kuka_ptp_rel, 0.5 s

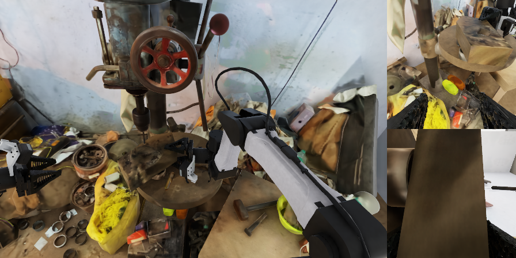R joints 9 185 99 78 -71 -96, 458 0 62, 16 99 -6, 3 5 100, 71. L joints 40 149 73 -27 71 103, 358 332 129, 55 -78 -31, -81 -58 1, 55. Camera -80 -4 623, 77 -12 -63, -11 -99 6

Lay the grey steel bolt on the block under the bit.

R: PTP_REL {A1 -6.66, A2 -2.09, A3 -1.21, A4 -3.63, A5 1.78, A6 -1.44}
R: GRIP(69.9)
L: PTP_REL {A1 -12.94, A2 -10.26, A3 -27.58, A4 42.27, A5 -3.24, A6 -24.76}
L: GRIP(50.0)
